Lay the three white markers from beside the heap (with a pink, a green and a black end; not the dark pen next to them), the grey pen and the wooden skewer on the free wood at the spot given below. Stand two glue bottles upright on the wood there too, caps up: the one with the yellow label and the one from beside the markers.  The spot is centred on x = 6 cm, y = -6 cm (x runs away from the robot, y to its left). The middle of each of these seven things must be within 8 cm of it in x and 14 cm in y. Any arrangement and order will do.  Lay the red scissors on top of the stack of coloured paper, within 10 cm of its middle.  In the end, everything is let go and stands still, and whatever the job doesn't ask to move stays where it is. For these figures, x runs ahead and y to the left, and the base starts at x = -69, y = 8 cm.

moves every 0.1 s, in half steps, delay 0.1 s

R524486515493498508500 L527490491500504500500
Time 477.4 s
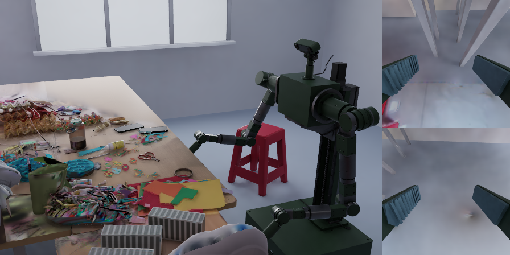C520 R470767791430567475464497593086e600733848 L551782605430567474465501594086e687734644 E500530

R549470524486496516500 L558486483502510501500
R575458549482494521500 L592476470504516501500
R593446565479492522500 L611464465504518501500
R600444576480494518500 L619454461504518501500
R599442577484494515500 L618448463506516502500
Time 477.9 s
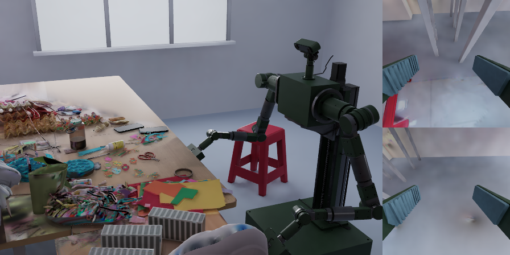C520 R487756805421549463460505591086e618729868 L572772598426565485478497598086e707723627 E500530

R594440580486494510500 L614438463506516500500
R591438581488494504500 L611432465504514500500
R589432582491494501500 L602422466506512500500
R586430583493494497500 L599418469507512498500
R581426581495492490500 L583418471506512496500
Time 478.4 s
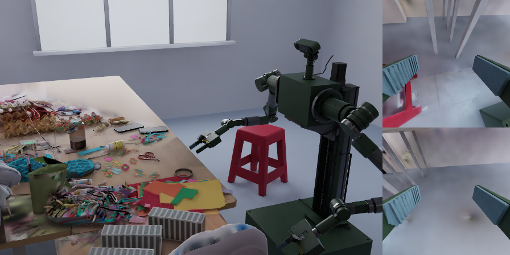C520 R510737827421541454455512588086e638704903 L599751589423564498490491599086e734691602 E500530

R578420578497490484500 L570424477506510496500
R570418564501488479500 L555434484505508493500
R561420553503488475500 L545442489505506491500
R549420533504488472500 L536436490505506491500
R542420520505486470500 L533428491504508489500
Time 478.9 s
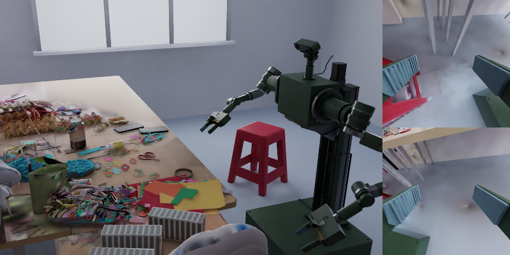C520 R526714843435555448450520584086e637662929 L611731584426567507498487599086e742658588 E500530

R531412492508484467460 L520416499503512482500
R524406470510484461460 L505406504500514477500
R513406437514482462460 L478408524495520468460
R506410408515482465467 L459416542491524460460
R503424388517482470480 L440434570483530460466
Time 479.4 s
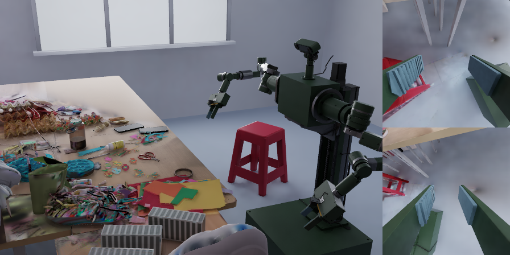C520 R531690833464577447447530580026e610639931 L609709589448584515510488599052e727648580 E500530

R504438380519486473493 L432454590481530459485
R505448372521490478500 L433466605480530463493
R508454371521494482500 L437474611480530469500
R514464369525496484500 L445480618482528474500
R517470368527498484500 L450480622485524477500
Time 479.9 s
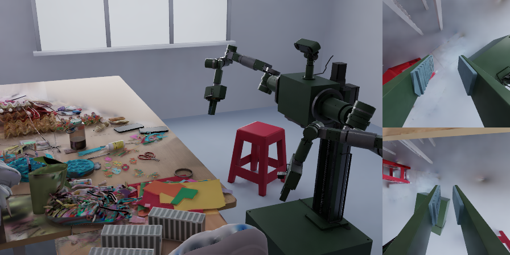C520 R532677799485591462449526582019e557615907 L592700617480598508532499595039e678628568 E500530

R524480366529502485500 L456482624488522481500
R528484366531506486500 L461482624487520484500
R535490370533508485500 L466480626490520488500
R539494376535512485500 L470478627492518488500
R537498407529510490500 L474478629493516491500
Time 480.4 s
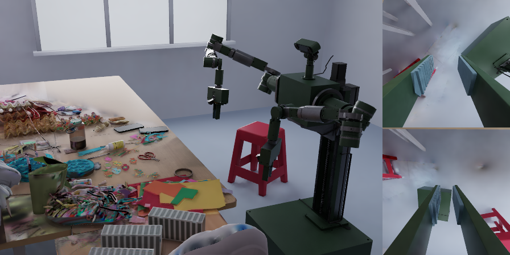C520 R538673765496599490459508591019e532595860 L583695650495600500548502588038e634607584 E500530

R531502435522508491500 L477476630494516493500
R516502470512506496500 L479474631496514494500
R507500494 L481472630498514495500
L486470629500512496500
L488468630501512498500
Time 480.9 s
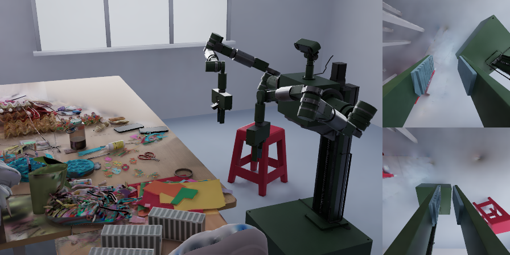C520 R542673755499600499462500593019e530591837 L578688684500600497558503582038e610594612 E500530

L490468624503510499500
L491468621503508499500
L493474592503508499500
L497482565503506499500
L499490532
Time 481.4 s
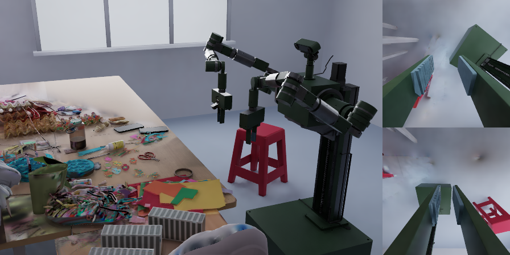C520 R542673756499600500463500593019e530591837 L575681711500600499564501577038e601589634 E500530

L501496509
hold
hold
E500593
E500593
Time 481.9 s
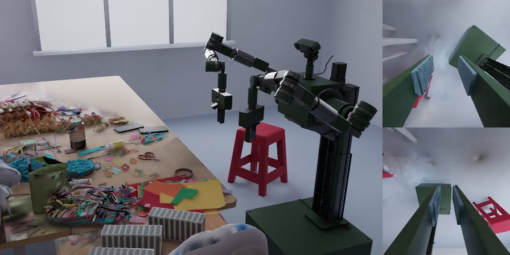C520 R542673756499600500463500593019e530591837 L575681712500600499564500577038e600588636 E500534

E500551
E500511
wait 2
B505498501
B509496501
B514494501
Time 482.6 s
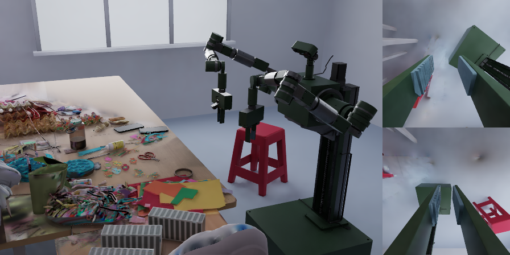C520 R541673756499600500463500593019e528591837 L574681712500600500564500577038e599588636 E500549

B517492501
B518492501
B518491501
B517491500
B517491500
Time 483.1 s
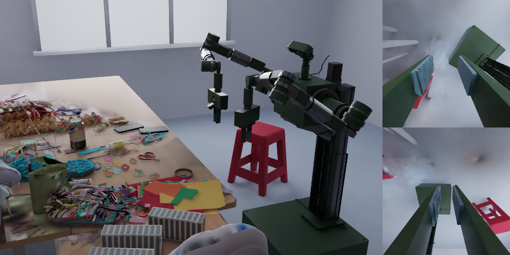C520 R536673756499600500463500593019e524591837 L569681712500600500564500577038e594588636 E500549

B517492501
B517492501
B518492501
B518491501
B518491501
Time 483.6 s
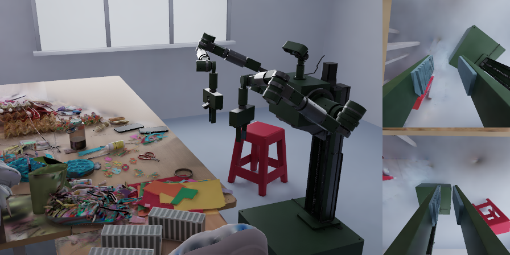C520 R529673756499600500463500593019e517591838 L562681713500600500564500577038e587588637 E500549

B518491501
B517491500
B517492500
B517492501
B517492501
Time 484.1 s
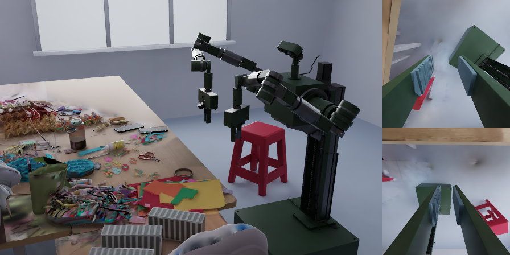C520 R523673757499600500463500593019e511591838 L557681713500600500564500577038e582588637 E500549

B518491501
B518491501
B518491501
B518491500
B517491500
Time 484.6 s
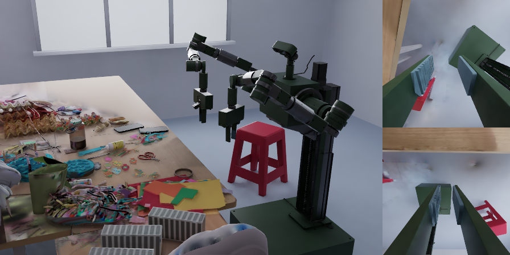C520 R517673757499600500462500593019e505591838 L550681713500600500564500577038e576588637 E500549

B517492501
B517492501
B517492501
B518491501
B518491501
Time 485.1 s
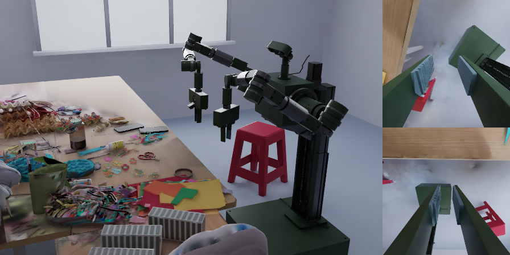C520 R511673757499600500462500593019e498591839 L544681714500600500563500577038e570588638 E500549

B518491501
B518491501
B517492501
B517492501
B517492501
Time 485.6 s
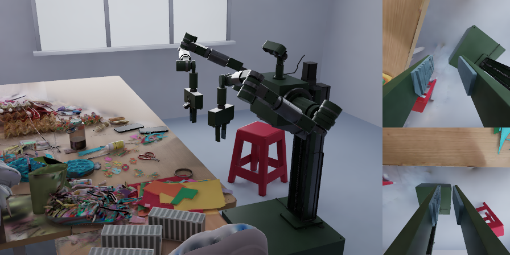C520 R505673757499600500462500593019e492591839 L538681714500600500563500577038e564588638 E500549

B517491500
B518491500
B518491501
B518491501
B518491501
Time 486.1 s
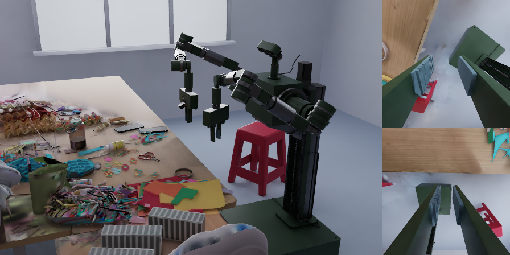C520 R499673758499600500462500593019e486591839 L532681714500600500563500578038e558588639 E500549

B517491501
B517492501
B517492501
B517492501
B518491501
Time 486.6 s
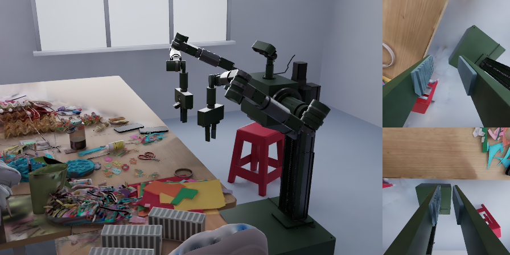C520 R492673758499600500462500592019e479591839 L526681715500600500563500578038e552588639 E500549

B518491500
B518491500
B518491501
B517492501
B517492501
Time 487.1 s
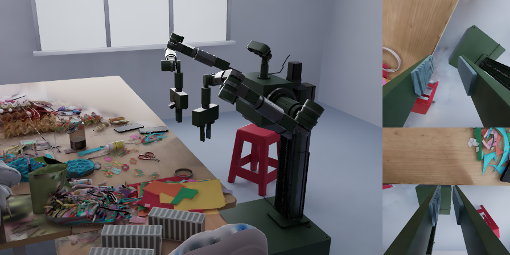C520 R486673758499600500462500592019e473591840 L520681715500600500563500578038e546588639 E500549

B517492501
B517491501
B518491501
B518491501
B518491500
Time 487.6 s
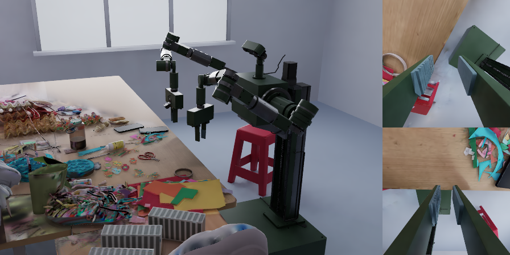C520 R480673758499600500462500592019e467591840 L514681715500600500563500578038e540588639 E500549

B518491501
B517492501
B517492501
B517492501
B517491501
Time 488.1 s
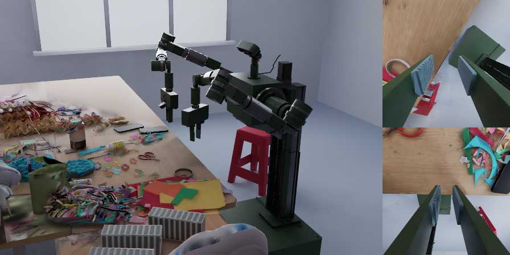C520 R473673758499600500462500592019e460591840 L507681715500600500563500578038e533588640 E500549

B518491501
B518491500
B518491500
B518491501
B517492501
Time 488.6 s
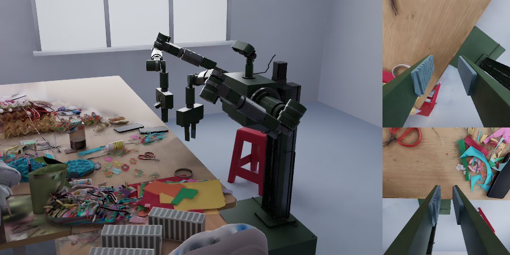C520 R467673759499600500461500592019e454591840 L501681716500600500563500578038e527588640 E500549

B517492501
B517492501
B517491501
B518491501
B518491501
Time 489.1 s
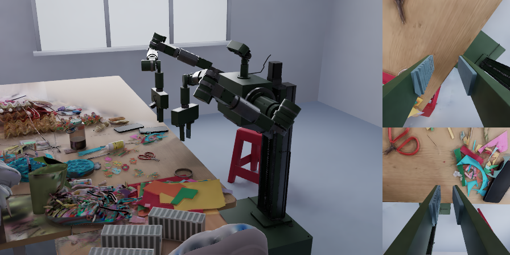C520 R461673759499600500461500592019e448591840 L495681716500600500563500578038e522588640 E500549

B518491500
B518491500
B517492501
B517492501
B517492501
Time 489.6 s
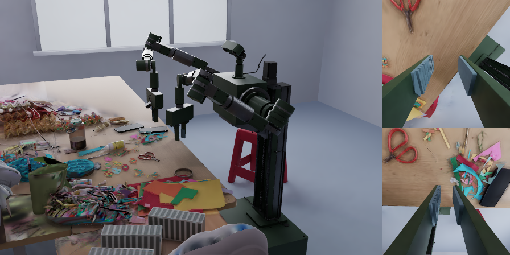C520 R455673759499600500461500592019e442591841 L489681716500600500562500578038e516588641 E500549

B517491501
B518491501
B518491501
B518491501
B518491501
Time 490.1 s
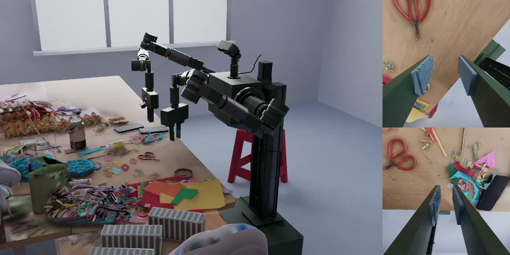C520 R449673759499600500461500592019e435591841 L483681716500600500562500578038e510588641 E500549

B517492501
B517492500
B517492500
B517491501
B518491501
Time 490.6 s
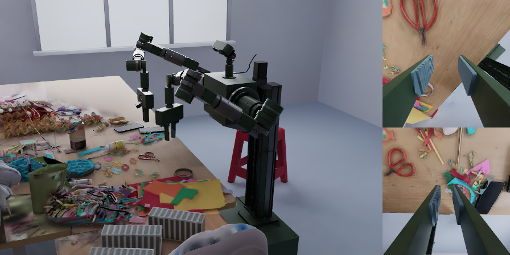C520 R443673759499600500461500592019e429591841 L477681717500600500562500578038e504588641 E500549

B518491501
B518491501
B518491501
B517491501
B517492500
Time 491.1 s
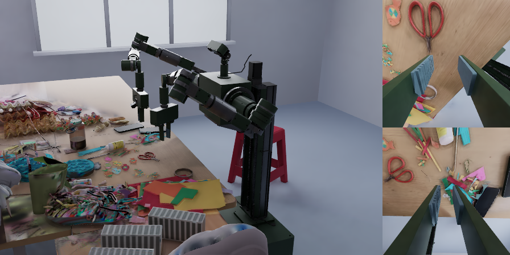C520 R437673760499600500461500592019e423591841 L471681717500600500562500578038e498588641 E500549

B517492500
B517492501
B518491501
B518491501
B518491501
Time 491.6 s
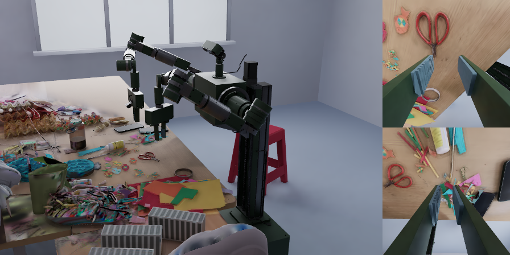C520 R430673760499600500461500592019e416591841 L464681717500600500562500578038e491588642 E500549

B518491501
B517492500
B517492501
B517492501
B517491501
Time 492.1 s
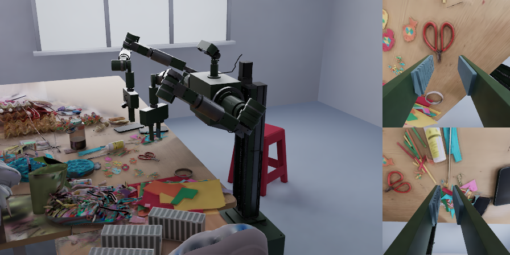C520 R424673760499600500461500592019e410591841 L458681717500600500562500579038e485588642 E500549

B518491501
B518491501
B513493500
B508496500
hold
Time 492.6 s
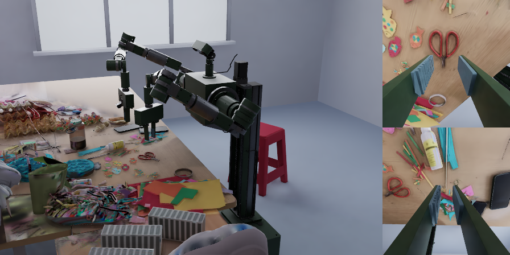C520 R419673760499600500460500592019e405591841 L453681717500600500562500579038e480589642 E500549

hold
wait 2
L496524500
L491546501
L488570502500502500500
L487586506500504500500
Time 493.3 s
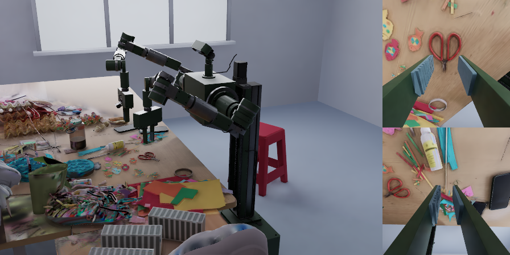C520 R419673760499600500460500592019e404591841 L451689718500600500562500578038e478592643 E500549

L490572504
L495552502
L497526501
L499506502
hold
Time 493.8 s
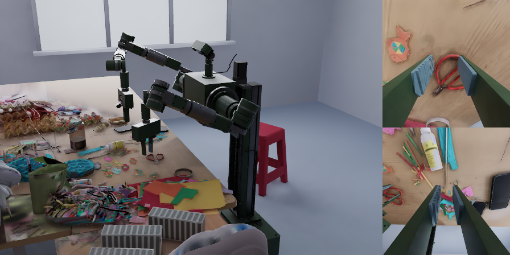C520 R419673760499600500460500592019e404591841 L449701718500600499563500577038e474599645 E500549

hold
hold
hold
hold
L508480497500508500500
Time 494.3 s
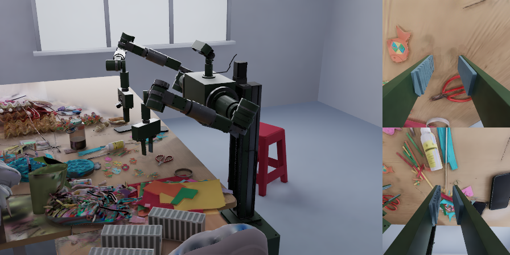C520 R419673760499600500460500592019e404591841 L450700718500600500564500577038e474598644 E500549

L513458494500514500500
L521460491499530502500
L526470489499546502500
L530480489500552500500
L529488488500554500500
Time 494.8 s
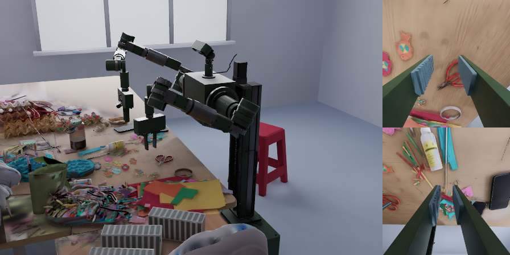C520 R419673760499600500460500592019e404591841 L455692716499600499585501553038e476596640 E500549

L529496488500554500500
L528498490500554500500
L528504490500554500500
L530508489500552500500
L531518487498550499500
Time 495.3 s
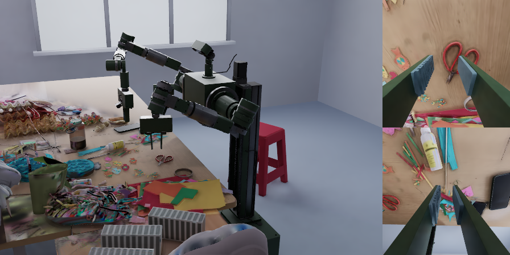C520 R419673760499600500460500592019e404591841 L463693713499600499600501503038e477600635 E500549

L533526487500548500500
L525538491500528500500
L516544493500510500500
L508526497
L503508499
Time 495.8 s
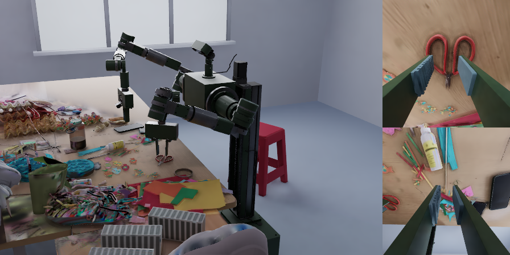C520 R419673760499600500460500592019e404591841 L469701711500600499598500480038e476604632 E500549

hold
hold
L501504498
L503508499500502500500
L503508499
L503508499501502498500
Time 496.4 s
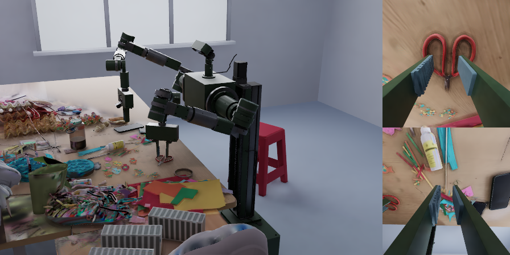C520 R419673760499600500460500592019e404591841 L469702711499600499598501479038e476606632 E500549

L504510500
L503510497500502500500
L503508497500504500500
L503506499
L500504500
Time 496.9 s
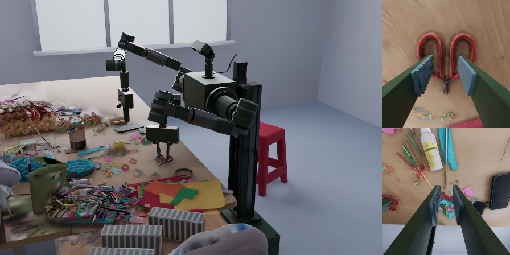C520 R419673760499600500460500592019e404591841 L470704710500600500597500477038e475607631 E500549

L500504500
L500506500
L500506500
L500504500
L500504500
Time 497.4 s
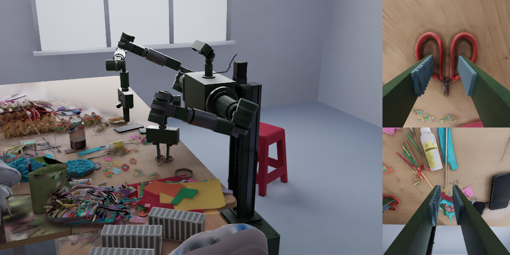C520 R419673760499600500460500592019e404591841 L470705710500600500597500477038e475608631 E500549

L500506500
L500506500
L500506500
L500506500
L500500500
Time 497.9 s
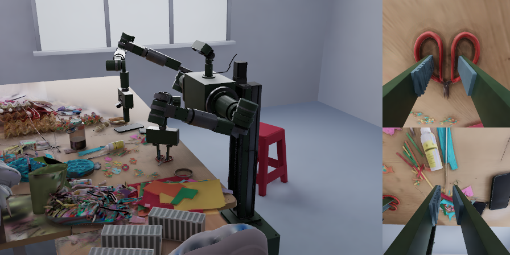C520 R419673760499600500460500592019e404591841 L470706710500600500597500477038e475608632 E500549

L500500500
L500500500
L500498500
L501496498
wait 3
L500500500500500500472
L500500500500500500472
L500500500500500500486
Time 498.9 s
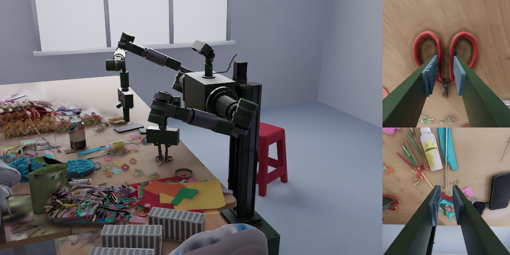C520 R419673760499600500460500592019e404591841 L470706710500600500597500477023e475607631 E500549

L500500500500500500488
L500486500500500500488
L500472500500500500488
L503458488
L506452474
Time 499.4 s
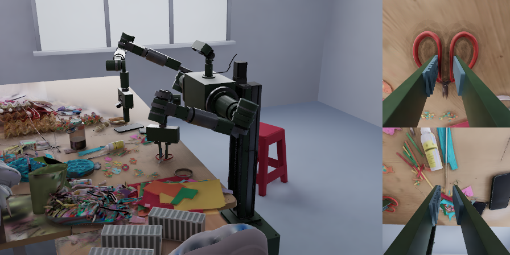C520 R419673760499600500460500592019e404591841 L470701709500600500597500477023e477605631 E500549

L502472484
L500492496
hold
hold
L504484480500498500490
L509466461500494500490
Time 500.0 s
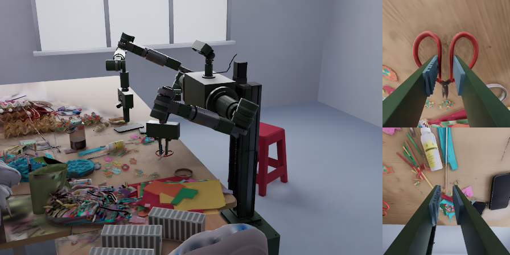C520 R419673760499600500460500592019e404591841 L471695704500600499598500478023e484601622 E500549

L517466421500478500490
L523474391500466500490
L525482379500460500490
L527488375499456502490
L527494373499454502490
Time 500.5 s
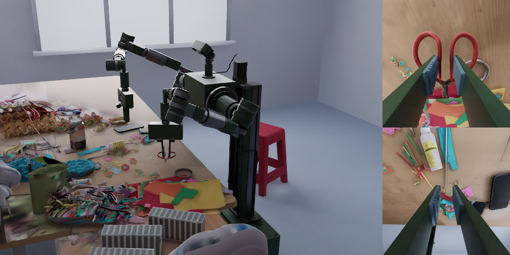C520 R418673760499600500460500592019e404591841 L478690675500600499599500511023e505601600 E500549

L527498373502456501490
L527502375502456501490
L526506377500456500490
L527510375500458500490
L527514375500458500490
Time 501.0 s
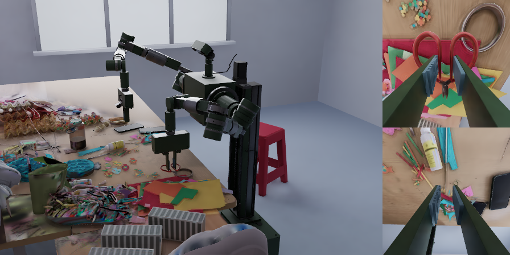C520 R418673760499600500460500592019e404591841 L485691642500600499587500549023e536610581 E500549

L526522381500464500490
L525528389502474501490
L519534421502484501490e575558481
L512536453500494500490
L508522481
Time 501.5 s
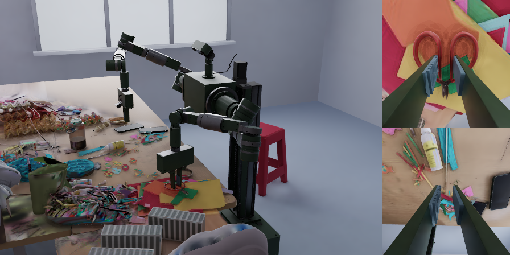C520 R418673760499600500460500592019e404591841 L490698621500600500578500563023e556621574 E500549

L502506494
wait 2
L500502500
L500504500
L500504500
L500506500
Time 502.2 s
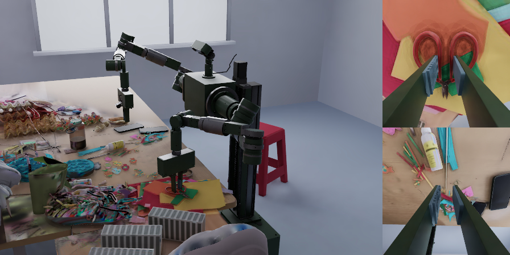C520 R418673760499600500460500592019e404591841 L490699621500600500578500563023e558623574 E500549

L500506500
L500504500
L500506500
L500506500
L502506501
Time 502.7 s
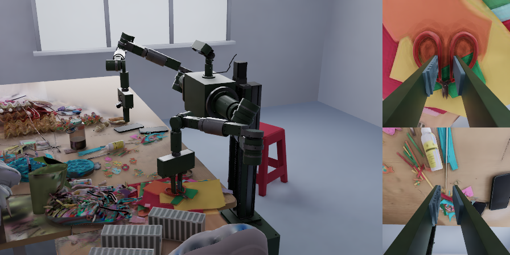C520 R418673760499600500460500592019e404591841 L490701621500600500578500563023e558623574 E500549

L500504500
L500504500
L500500500
L500500500
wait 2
L500500500500500500515
L500498500500500500515
